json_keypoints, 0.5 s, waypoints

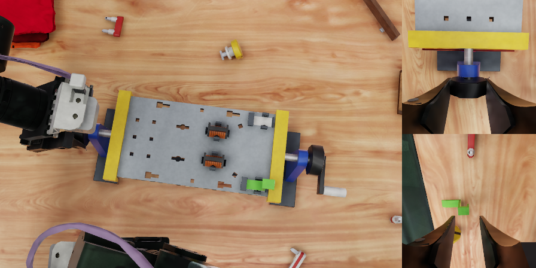R 114 90 66, 3 41 -91, 100 -2 2, 33. L 315 184 109, -8 -70 -71, -99 12 -1, 44. Camera 148 -1 755, 24 0 -97, 0 -100 0
{"right": {"points": [110.8, 41.3, 175.2, 87.9, 90.6, 64.9, 141.0, 89.4, 66.1]}, "left": {"points": [324.9, 267.3, 194.6, 283.3, 187.5, 108.9, 347.1, 179.7, 109.3]}}

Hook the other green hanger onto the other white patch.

{"right": {"points": [108.6, 38.4, 173.5, 84.1, 84.5, 62.3, 137.3, 83.7, 63.0]}, "left": {"points": [324.8, 267.3, 194.6, 305.1, 184.8, 109.1, 324.9, 182.4, 109.2]}}
